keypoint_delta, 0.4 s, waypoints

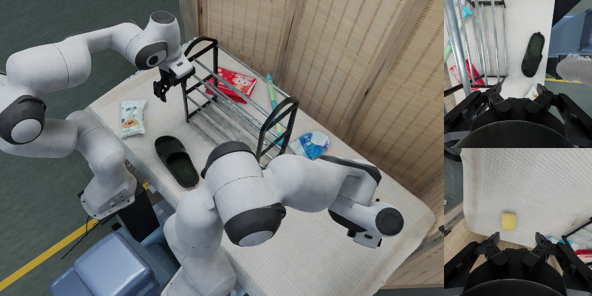R 461 1122 454, 16 89 43, -94 0 35, 85. L -175 995 864, -2 100 -1, -73 -2 -68, 85. Camera 1299, 0 85 53, 100 0 0

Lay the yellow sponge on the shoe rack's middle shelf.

R548627526513493493523493516
